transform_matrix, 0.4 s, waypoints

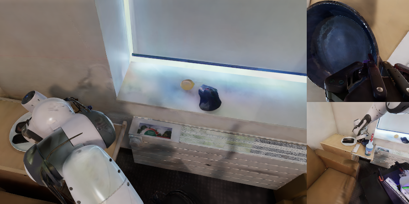R 685 79 7, -7 -26 -96, 24 93 -27, 7. Camera 9 -3 988, 53 -30 -79, -49 -87 0
matrix: -0.968 0.243 -0.070 0.685 0.252 0.931 -0.263 0.079 0.001 -0.272 -0.962 0.007; gripper: 0.007

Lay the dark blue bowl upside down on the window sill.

matrix: -0.962 0.269 -0.055 0.690 0.275 0.935 -0.226 0.060 -0.010 -0.232 -0.973 0.065; gripper: 0.000
